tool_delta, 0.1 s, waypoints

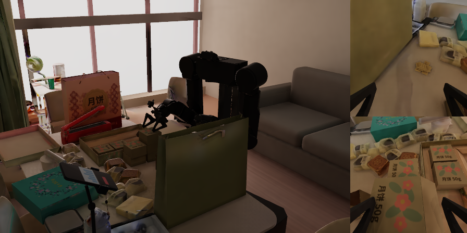R -136 683 1702, -64 57 -52, -57 10 82, 99. L 87 680 1469, -40 42 -81, -89 0 45, 99. Base. Camera 848, 0 34 94, 100 0 0

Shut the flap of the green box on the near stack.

R502491496498500497500 L499500500501499499499 B500500500
